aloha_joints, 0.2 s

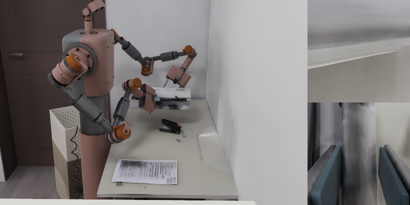R joints 131 -99 -151 -100 10 74 89, 355 150 156, 57 59 -57, 1 -69 -72, 25. L joints -125 -55 115 -85 -80 125 57, 387 461 145, -51 -34 -79, -85 10 51, 78. Camera 518 -1776 879, -10 93 -34, 99 10 0
[-2.190, -0.954, 2.009, -1.479, -1.398, 2.189, 0.990, 1.00, 2.291, -1.732, -2.636, -1.741, 0.183, 1.292, 1.555, 0.32]

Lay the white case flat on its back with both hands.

[-2.182, -0.946, 2.012, -1.482, -1.388, 2.189, 1.005, 1.00, 2.252, -1.739, -2.640, -1.712, 0.158, 1.243, 1.546, 0.00]
